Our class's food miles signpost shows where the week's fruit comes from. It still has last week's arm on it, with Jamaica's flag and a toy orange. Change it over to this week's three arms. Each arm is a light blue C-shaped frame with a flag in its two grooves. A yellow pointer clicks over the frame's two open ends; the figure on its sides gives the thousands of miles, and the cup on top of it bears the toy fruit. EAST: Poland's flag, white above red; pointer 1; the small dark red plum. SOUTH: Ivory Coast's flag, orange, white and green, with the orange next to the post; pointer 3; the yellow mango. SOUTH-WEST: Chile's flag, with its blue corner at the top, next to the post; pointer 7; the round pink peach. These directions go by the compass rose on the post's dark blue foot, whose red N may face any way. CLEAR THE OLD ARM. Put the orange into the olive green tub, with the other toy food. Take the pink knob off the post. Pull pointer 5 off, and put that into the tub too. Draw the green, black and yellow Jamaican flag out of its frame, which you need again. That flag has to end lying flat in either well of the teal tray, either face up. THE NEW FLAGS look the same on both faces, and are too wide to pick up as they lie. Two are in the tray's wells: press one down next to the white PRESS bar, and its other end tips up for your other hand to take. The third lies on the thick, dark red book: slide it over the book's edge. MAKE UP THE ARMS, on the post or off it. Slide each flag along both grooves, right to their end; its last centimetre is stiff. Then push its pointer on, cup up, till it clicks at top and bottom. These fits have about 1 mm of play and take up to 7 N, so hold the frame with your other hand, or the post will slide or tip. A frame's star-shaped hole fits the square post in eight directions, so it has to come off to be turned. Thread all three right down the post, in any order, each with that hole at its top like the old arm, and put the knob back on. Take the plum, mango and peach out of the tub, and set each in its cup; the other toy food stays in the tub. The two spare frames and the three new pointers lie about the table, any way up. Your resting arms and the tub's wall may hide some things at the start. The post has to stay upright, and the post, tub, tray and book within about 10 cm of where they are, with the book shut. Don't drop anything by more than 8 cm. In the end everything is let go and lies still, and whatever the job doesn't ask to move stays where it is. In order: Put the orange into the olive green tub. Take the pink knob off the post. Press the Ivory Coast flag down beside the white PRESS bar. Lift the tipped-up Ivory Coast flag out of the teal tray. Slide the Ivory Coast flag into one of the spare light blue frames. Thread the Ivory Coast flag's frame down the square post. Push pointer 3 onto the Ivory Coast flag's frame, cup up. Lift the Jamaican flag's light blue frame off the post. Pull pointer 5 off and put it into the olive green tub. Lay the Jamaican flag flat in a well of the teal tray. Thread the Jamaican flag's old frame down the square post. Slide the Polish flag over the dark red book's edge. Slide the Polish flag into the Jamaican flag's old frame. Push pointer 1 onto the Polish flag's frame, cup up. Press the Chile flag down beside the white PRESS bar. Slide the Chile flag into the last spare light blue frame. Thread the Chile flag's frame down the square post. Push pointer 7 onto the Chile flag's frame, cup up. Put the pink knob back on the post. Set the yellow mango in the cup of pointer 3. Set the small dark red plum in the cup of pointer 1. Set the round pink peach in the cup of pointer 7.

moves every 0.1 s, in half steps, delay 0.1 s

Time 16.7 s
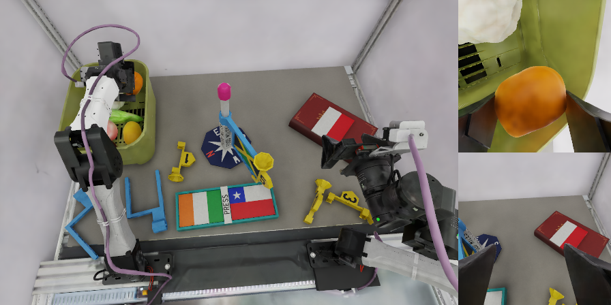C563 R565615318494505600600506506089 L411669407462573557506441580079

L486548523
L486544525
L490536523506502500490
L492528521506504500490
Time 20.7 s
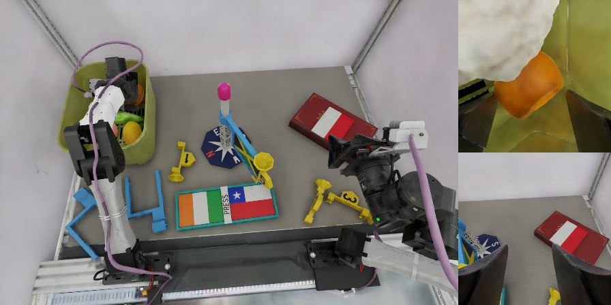C563 R565615318494505600600506506059 L407686411463574556506442581088

R492500499500496500500 L518428469
R474494504498488500500 L519414481
R453490509498482498500 L521412486504500500500
R428482519496478496500 L521430492
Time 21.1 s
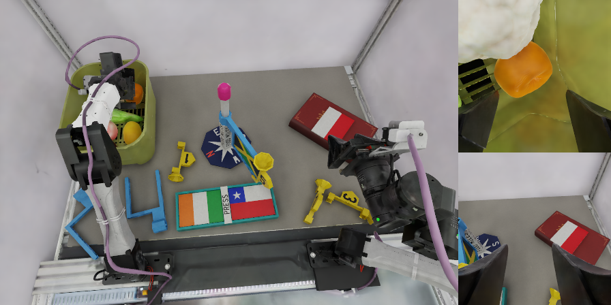C563 R564615318492505600600505508059 L408678408463574556506441581088

R414476528494476494500 L520442498
R407468533494476494500 L520452502
R434472523496482498500 L520462503
R436474523498480500500 L518466503
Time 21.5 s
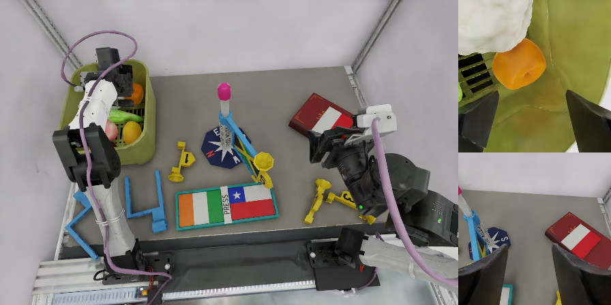C563 R552614322483511598598500517059 L408673407463574556506441581088

R434474525498480502500 L518468501
R423468534496480500500 L518468503
R436472527498482502500 L518468503
R432482527498482500500 L516470503
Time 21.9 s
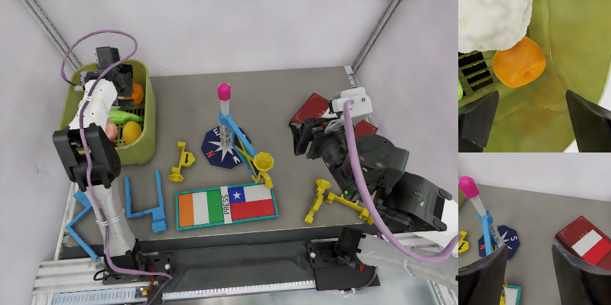C563 R541612327475515596597498525059 L409673407463574556506441581088

R434488529498480500500 L508478501
R425476534498480502500 L500486498
R442472528500484504500 L494494500
R438478529500482504500 L492498499
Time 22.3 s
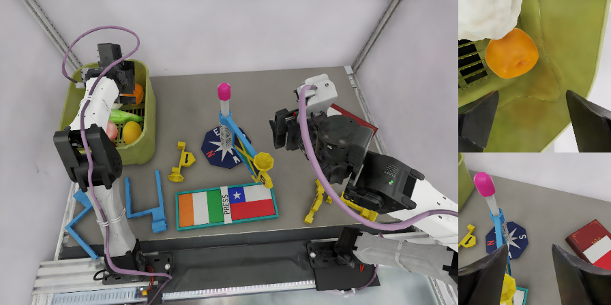C563 R530615332469522592594495533059 L411669407463573558506440580088

R435482531500482504500 L494502500
R425482540498480504500 L496504500
R441482532500484504500 L496504500
R441490532500484504500 L496502500
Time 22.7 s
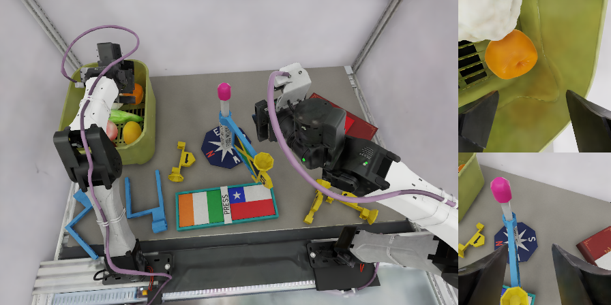C563 R519617338461528588591495542059 L411669407463573558506440580088

R441488536500484504500 L498504500
R437484543500484504500
R445486536502488504500 L496502500
R456488531502488504500
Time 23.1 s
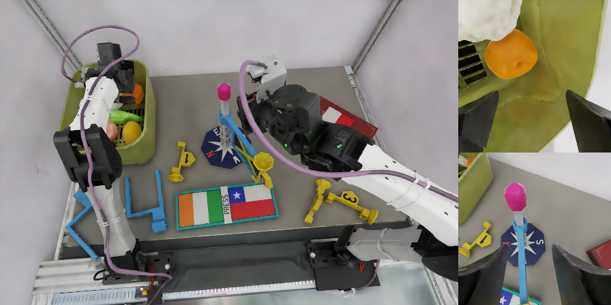C563 R512620343457532584589496546059 L411669407463573558506440580088

R466482526504490506500
R468476530505492508500
R472478528506494506500
R476480524506494506500
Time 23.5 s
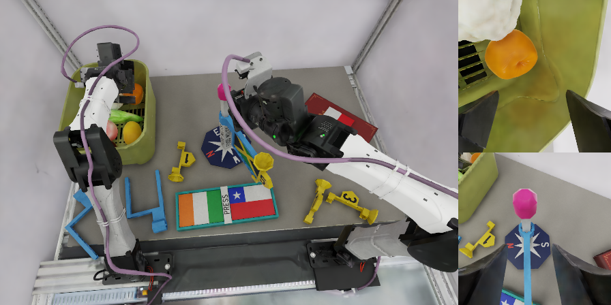C563 R506623347454536581586497550059 L411669407463573558506440580088

R483474519508496507500
R487472517508496507500
R489470519508498507500
R486472521508498507500
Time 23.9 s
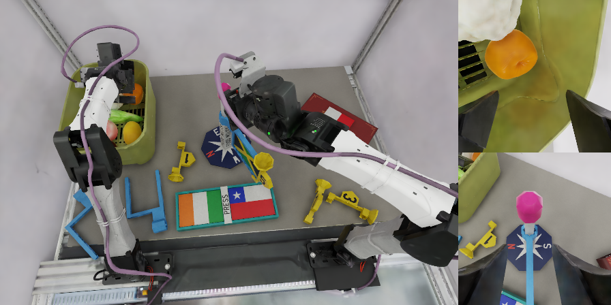C563 R504624348453537580586497552059 L411669407463573558506440580088

R486476523508498507500
R488478521508498505500
R491472517508498507500
R493466514508498507500
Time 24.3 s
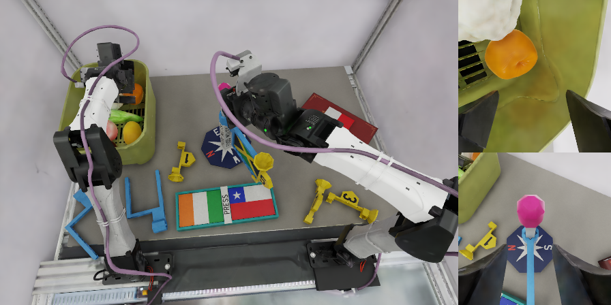C563 R503625350453538580585497552059 L411669407463573558506440580088

R495464512510500507500
R497466510510500507500
R499472510508500507500
R497474508508500505500
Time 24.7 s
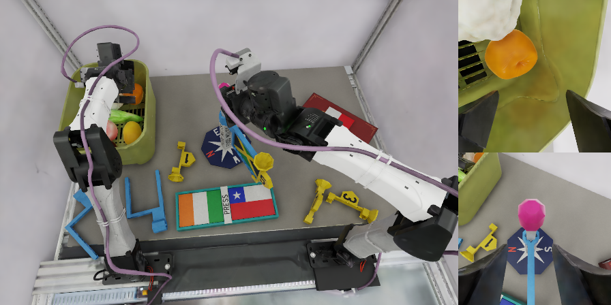C563 R502624350452536580585497552058 L411669407463573558506440580088

R500478506506500504500
R498486504
R500496502
hold
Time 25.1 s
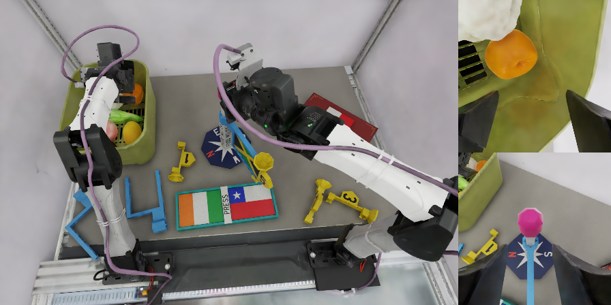C563 R502621351452533581585498552058 L411669407463573558506440580088

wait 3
R498502504
R493504512
R489504517498500498500
R486506521
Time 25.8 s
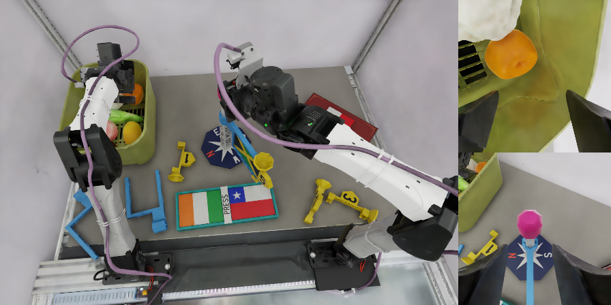C563 R502621352452533581585498552058 L411669407463573558506440580088

R484510523
R486516521
R486516521
R489510513
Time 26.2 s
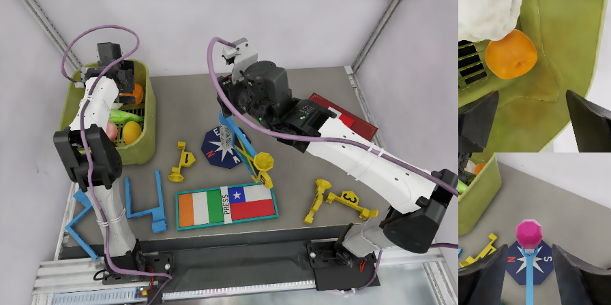C563 R500622356452534581586497552058 L411669407463573558506440580088

R489506511
R489502511
R489502515
R489506517
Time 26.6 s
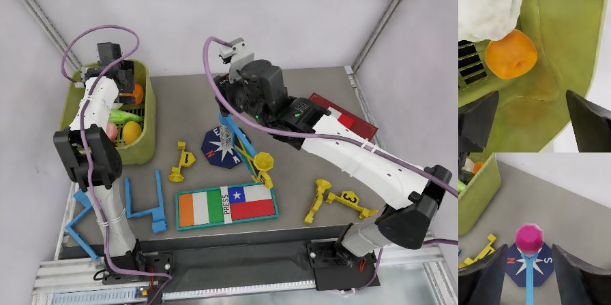C563 R498623358452534581585497552058 L411669407463573558506440580088

R489508517
R491504511
R494500506
R496498502
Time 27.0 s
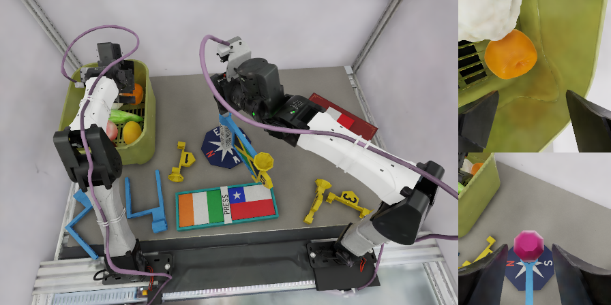C563 R497624360452535581585497552058 L411669407463573558506440580088

R496498502
hold
hold
hold
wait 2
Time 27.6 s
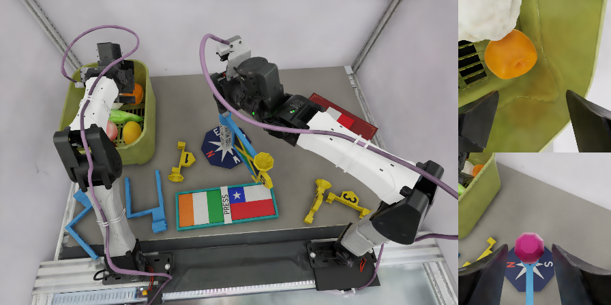C563 R497624360452534581585497552058 L411669407463573558506440580088

hold
hold
hold
hold
R500500498500500500460
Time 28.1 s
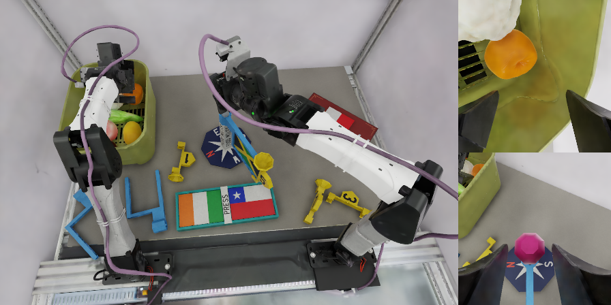C563 R497624360452534581585497552058 L411669407463573558506440580088

R500500498500500500460
R500500498500500500460
R502500498500502500467
R502500500500502500467
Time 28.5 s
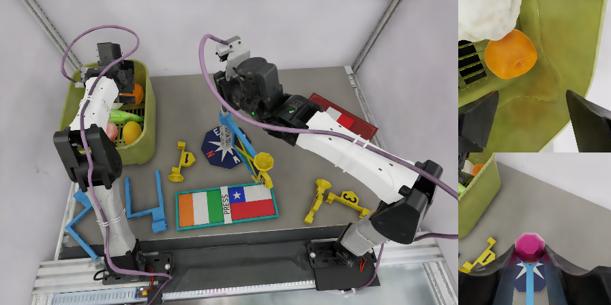C563 R497624360452534581585497552034 L411669407463573558506440580088

R502500500500502500467
R504496496496500496490
R507492490493498491490
R505460490499494492490
R503438492503488492490
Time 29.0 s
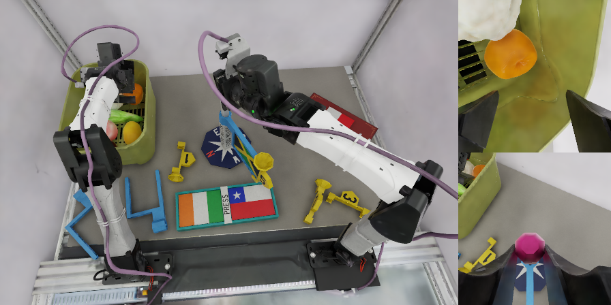C563 R497621360452534581585497552034 L411669407463573558506440580088

R528442498507484488490
R554456504509480483490
R560486507505484480490
R572510499504480476490
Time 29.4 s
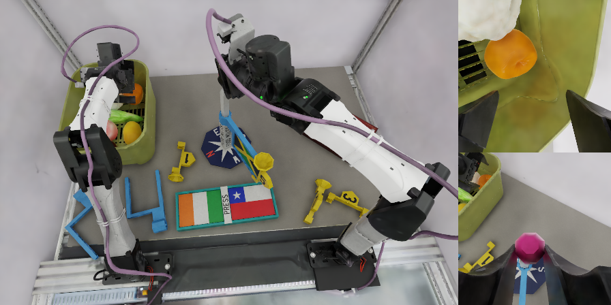C563 R501613363449532579582491557034 L411669407463573558506440580088

R573522487504474476490
R570532481502472476490
R558554478500470476490
R540570473496464476490
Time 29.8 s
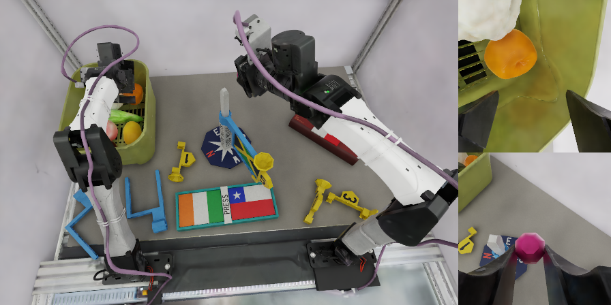C563 R512616364445536576575482563034 L411669407463573558506440580088

R524578470494464477490
R520578471494462479490
R522578470495460484490
R522574468495460486490
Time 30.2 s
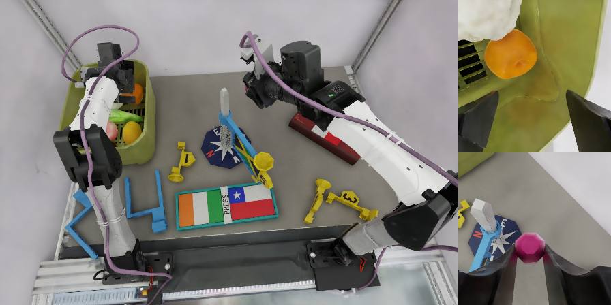C563 R516630363440547564562477575034 L411669407463573558506440580088

R525574466497460492490
R521568465498460496490
R523572462496460498490
R512544469500468500490
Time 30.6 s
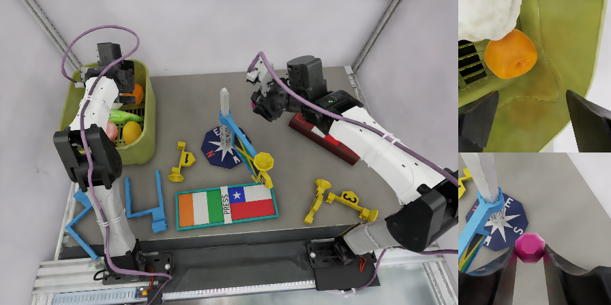C563 R521644360434554552548478585034 L411669407463573558506440580088

R513542467500468502490
R513546463500466504490
R523566458496464504490
R519550463496472504490
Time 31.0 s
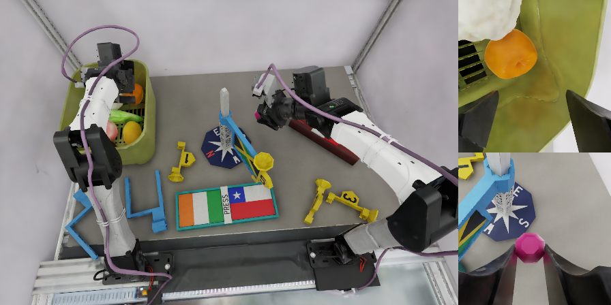C563 R525654357429556542537480591034 L411669407463573558506440580088

R517548457497472508490
R516550453497470510490
R524566446495466512490
R530568442495466516490
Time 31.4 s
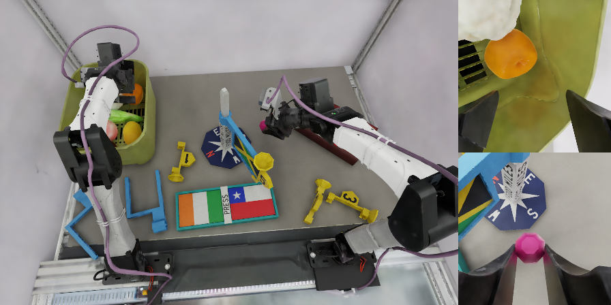C563 R529664353424557533528483594034 L411669407463573558506440580088

R527564438497464520490
R523562432496464524490
R522558427496468526490
R522558423494472528490
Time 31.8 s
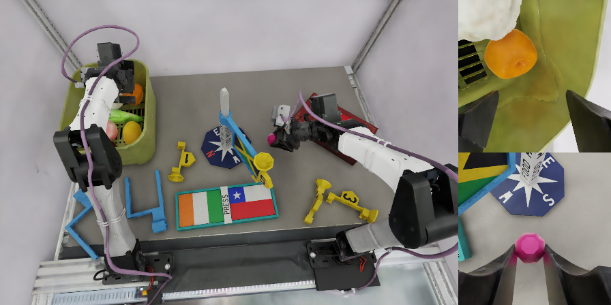C563 R536674347418552523518486597034 L411669407463573558506440580088

R522558421492476527490
R515544431492480525490
R509536434490484525490
R505530436490486523490
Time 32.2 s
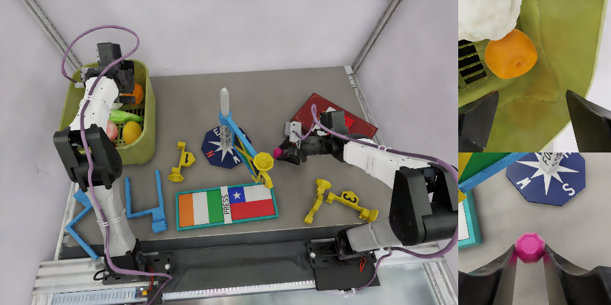C563 R541682341413546517514488598034 L411669407463573558506440580088

R503528436486488523490
R503526440486490521490
R500520446487490519490
R496514452487492515490
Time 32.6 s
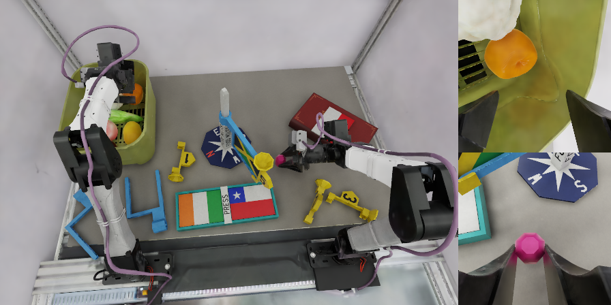C563 R543686336410541515512490599034 L411669407463573558506440580088

R495510454487492515490
R495512454485494513490
R498514452483494515490
R498514450481496513490
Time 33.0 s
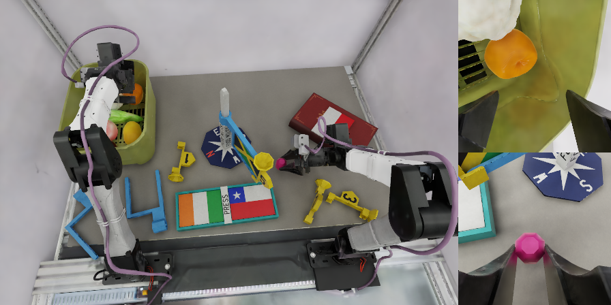C563 R544687334409539513511490599034 L411669407463573558506440580088

R498514450481496515490
R496512452483496513490
R495506460485496513490
R493504463485496511490
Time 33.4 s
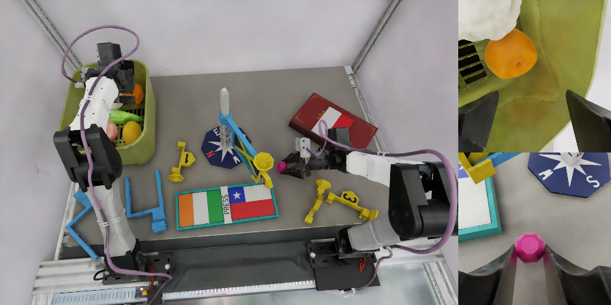C563 R544689331408538513511493599034 L411669407463573558506440580088

R493502465485496511490
R493502465485496511490
R493502465485496511490
R494502469485496509490
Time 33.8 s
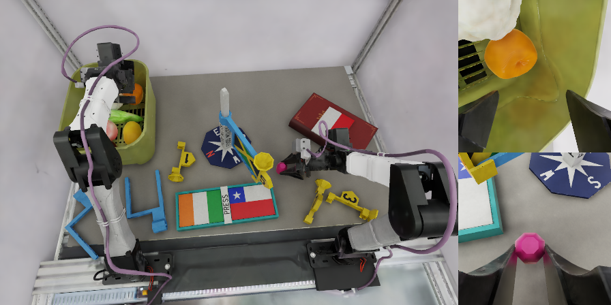C563 R544689330407536512510494599034 L411669407463573558506440580088

R496500476489498507490
R497500484492498503490
R499502490
hold
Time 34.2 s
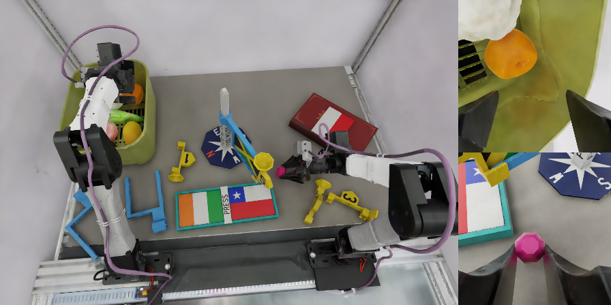C563 R543690327406534509509499600034 L411669407463573558506440580088

hold
R502500504
R502498504
R502498506
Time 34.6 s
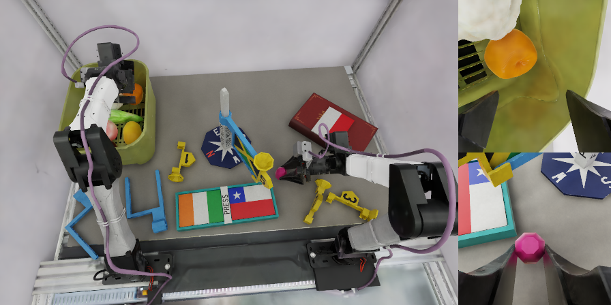C563 R543690327406534508509500600034 L411669407463573558506440580088

R502498506
R502498506
R502498506
R502498506
R500498506
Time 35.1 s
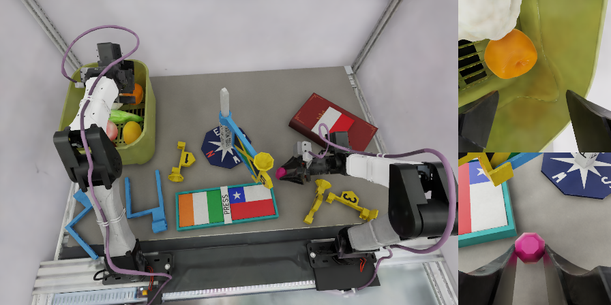C563 R543690327406534508509500600034 L411669407463573558506440580088

hold
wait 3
R500512500
R500522500
R500522500
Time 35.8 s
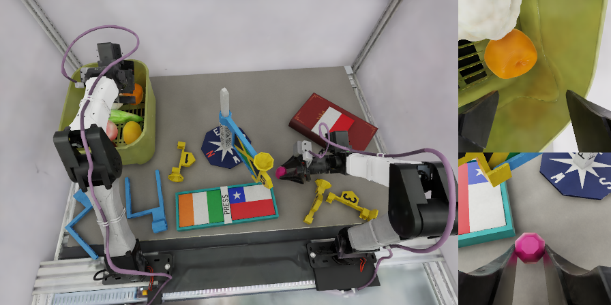C563 R543690327406534509509499600034 L411669407463573558506440580088

R500524500
R500522496
R500526494
R501528492
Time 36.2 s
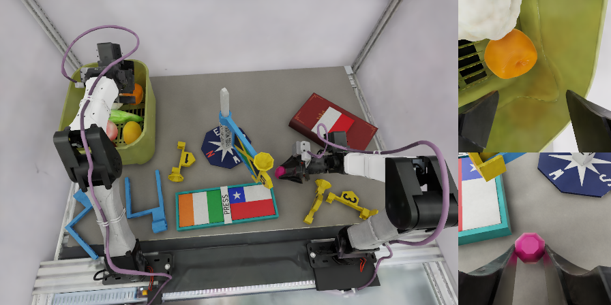C563 R543693328406534509509499600034 L411669407463573558506440580088

R501528490500502498490
R501528492
R501522492
R500518494
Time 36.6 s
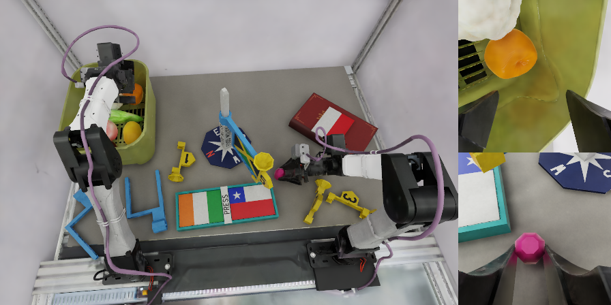C563 R543695328406533509509498600034 L411669407463573558506440580088

R501512492
R501510490
R501512488
R501512488
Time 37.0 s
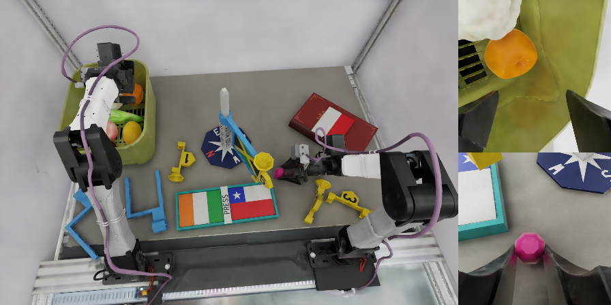C563 R543696329406533510509497600034 L411669407463573558506440580088

R503510490
R502506494
R502504498
hold
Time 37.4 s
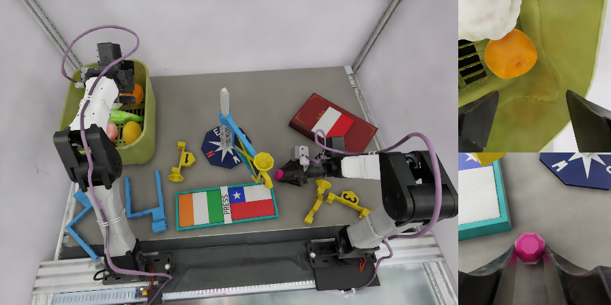C563 R543697327406534509510499600034 L411669407463573558506440580088

hold
hold
hold
R500498500502498500514 L500500500500500500460
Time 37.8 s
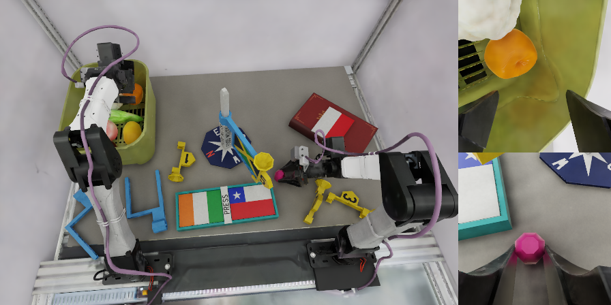C563 R544697327407534510510499600034 L411669407463573558506440580088

R500498500502498500514 L500500500500500500460
R500498500502498500514 L502500500500500500460
L500502500500500500480
L500500500500500500485
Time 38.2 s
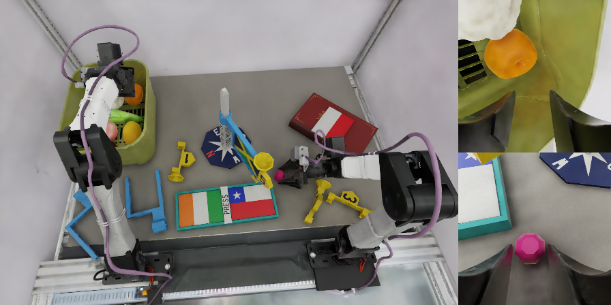C563 R544697327407535510510499600047 L411669407463573558506440580035

L500500500500498500494
hold
hold
R500498504
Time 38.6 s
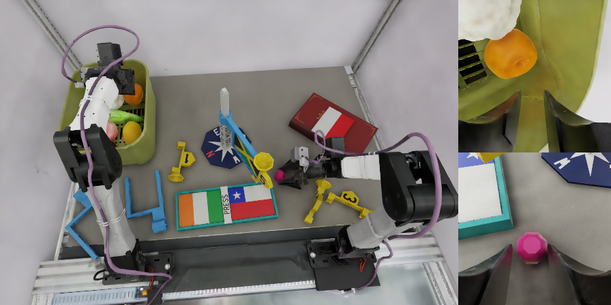C563 R544697327407535509509499600047 L411669407463573558506440580030

R509496487498496500500
R520494469494494500500
R538488473494496500500 L498502500500500502500
R550480480 L500502498498502502500
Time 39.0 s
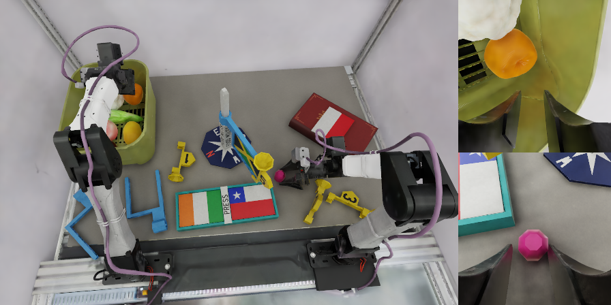C563 R545697326407536508508499600047 L411669407463573558506440580030

R552468504502502500500 L500498494498504502500
R547462518506504500500 L501492490498508502500
R531462518506502498500 L501484484496512502500
R518462521508500497500 L503474480496516504500
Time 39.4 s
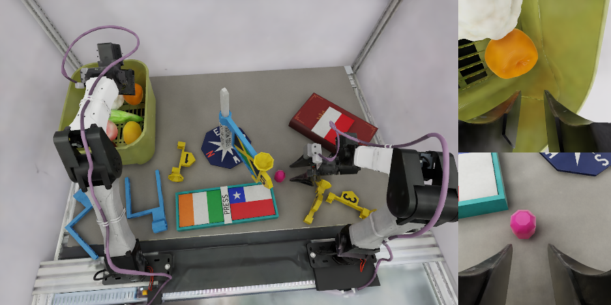C563 R554693329408537511510495599047 L411670407463573557506441580030

R508458527513498493500 L512456473498524504500
R508454533517500489500 L515446465498530504500
R498432548527496484500 L524422448498540504500
R487414561534494480500 L531404438500546504500
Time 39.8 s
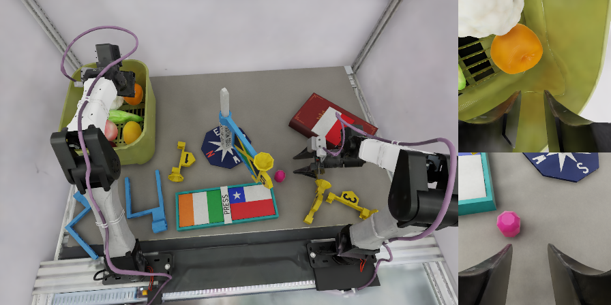C563 R556686335409539515510485598047 L412667404468574559515443581030

R463404561538486479500 L544400425502554506500
R448404550536484479500 L554404416502560506500
R439420532528486480500 L560424416500560506500
R440432522521488482500 L562440422498560506500
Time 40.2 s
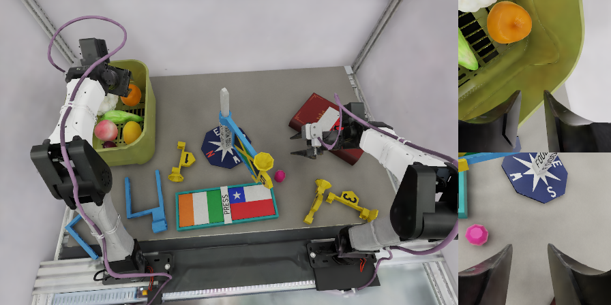C563 R548670345411543515497462592047 L418653393480572566534442574030

R455450515515494485500 L553462436498550506500
R457448513515496489500 L555476432496550504500
R455444513517496489500 L558480428494550504500
R457442511517498491500 L553478432496546504500
